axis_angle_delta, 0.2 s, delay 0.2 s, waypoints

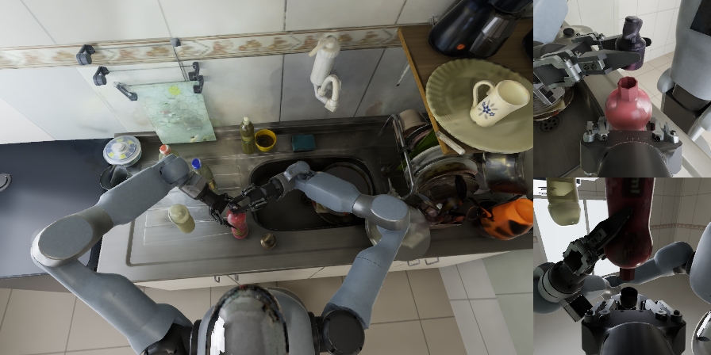R 360 57 436, -50 80 34, -85 -53 1, 29. L 358 48 303, -42 -64 -64, -84 55 0, 60. Camera 70 -37 1266, 43 -2 -90, -7 -100 -1

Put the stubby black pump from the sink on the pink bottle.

right position: 0.5 -0.1 -0.6; rotation: 0.86 0.09 -0.50 1.0; gripper: 1.6
left position: 0.0 0.0 0.0; rotation: -0.48 -0.18 0.86 0.8; gripper: 3.9
